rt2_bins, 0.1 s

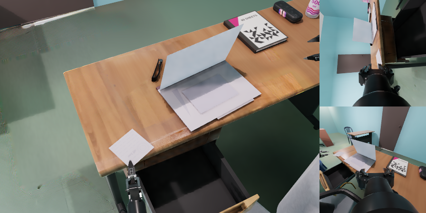R 303 -456 195, 76 29 -58, 37 -93 3, 88. L 450 203 48, 82 -54 -17, -15 8 -98, 29. Camera 104 418 846, 44 -43 -79, -69 -72 0

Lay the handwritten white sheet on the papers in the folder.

0 128 128 128 128 128 128 0 126 129 125 125 123 127 167
